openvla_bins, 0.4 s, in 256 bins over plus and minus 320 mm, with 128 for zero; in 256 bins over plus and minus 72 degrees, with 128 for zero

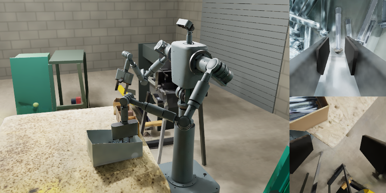R -206 -48 2289, -27 93 25, -82 -36 46, 88. L -116 315 1598, 0 94 34, 90 -14 41, 27. Camera 887, 0 -94 -34

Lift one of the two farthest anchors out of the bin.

128 128 128 128 128 128 254 128 128 127 128 128 128 68
